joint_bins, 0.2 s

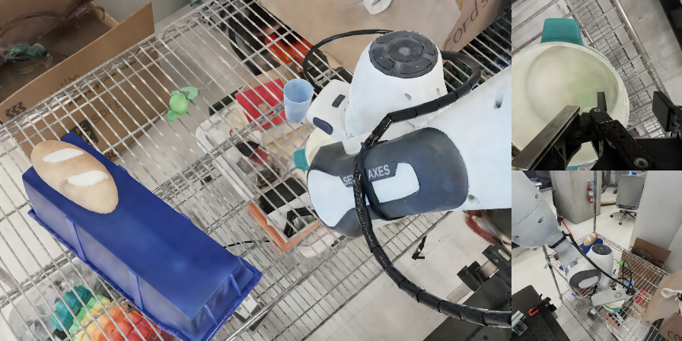R joints 18 36 -19 -123 21 158 -78, 563 -31 52, 3 -4 -100, -88 47 -4, 50. Camera 337 332 855, 38 -28 -88, -60 -80 0

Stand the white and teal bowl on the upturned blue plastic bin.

127 128 129 129 128 127 127 30
